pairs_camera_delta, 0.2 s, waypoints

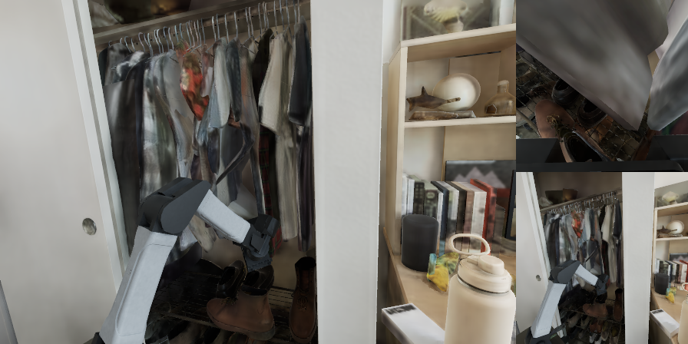R -3 328 850, -11 42 90, 94 -26 23, 27. Camera 492, -6 -98 -18

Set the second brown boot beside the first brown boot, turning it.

position x=-3 y=-7 z=-9 rotation rx=-0.5 ry=+13.4 rz=+8.6 grip=+1
